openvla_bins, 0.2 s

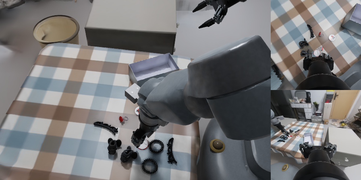R 235 -275 1053, -81 43 40, -10 -77 63, 101. L 25 176 923, -10 55 83, 70 -56 45, 55. Camera 851, 0 -63 -78

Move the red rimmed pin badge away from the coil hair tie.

128 128 128 128 128 128 255 128 130 131 128 129 128 132
